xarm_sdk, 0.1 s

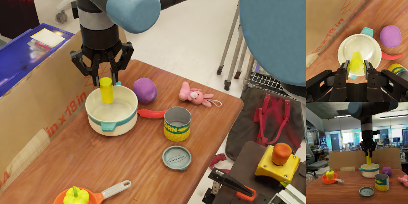R 649 -110 139, 0 0 -100, -67 -74 0, 27. Camera 205 379 730, 38 -59 -72, -84 -54 0
arm.set_servo_cartesian([649.3, -110.3, 138.9, -179.8, -0.1, -41.9])
arm.set_gripper_position(272)

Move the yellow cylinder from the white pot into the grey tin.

arm.set_servo_cartesian([638.2, -116.4, 138.7, -179.8, -0.1, -43.7])
arm.set_gripper_position(4)
